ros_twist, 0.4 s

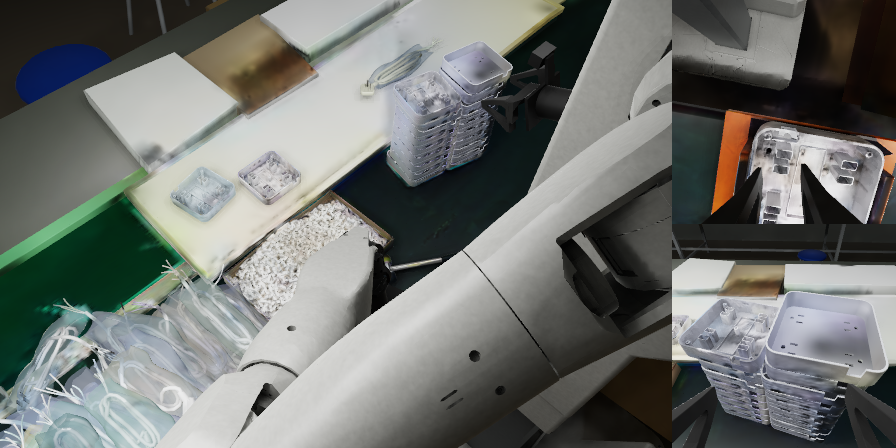R 361 -241 240, 94 1 -35, 1 -100 0, 89. L 235 212 40, -29 -1 -96, -19 98 4, 26. Camera -11 562 980, 41 -40 -82, -70 -71 0

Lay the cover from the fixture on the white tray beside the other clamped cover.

right_twist: {linear: {x: 0.000, y: 0.000, z: 0.000}, angular: {x: 0.00, y: 0.00, z: 0.00}}
right_gripper: {position: 0.089}
left_twist: {linear: {x: -0.010, y: 0.019, z: 0.029}, angular: {x: -0.04, y: -0.02, z: 0.79}}
left_gripper: {position: 0.026}
